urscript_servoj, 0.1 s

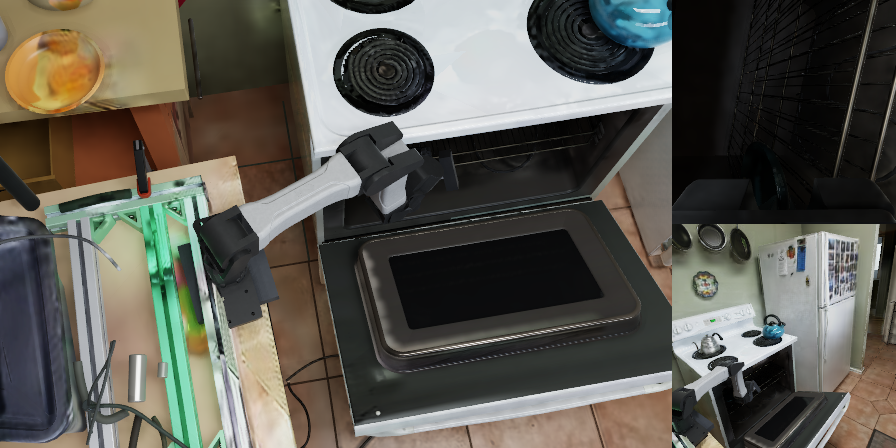R joints 15 187 97 56 -42 45, 415 259 -286, 40 81 -42, 13 -50 -86, 12. Camera 53 -413 1173, 12 34 -93, 95 -32 0
servoj([0.2704, 3.2648, 1.6884, 0.9714, -0.7403, 0.7886])
rq_move(213)

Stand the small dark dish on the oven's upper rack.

servoj([0.2724, 3.2377, 1.6561, 0.9610, -0.7292, 0.7755])
rq_move(171)
